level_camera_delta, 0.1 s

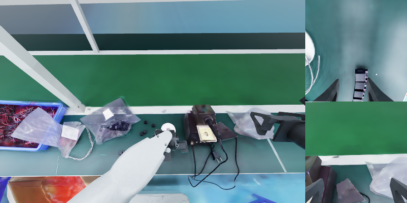R 382 348 168, 1 56 83, 100 1 -2, 89. L 37 573 96, -1 100 2, 3 2 -100, 37. Camera 605, 0 84 54, 100 0 0

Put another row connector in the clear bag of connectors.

R498500499500500499501 L508516486497501499502
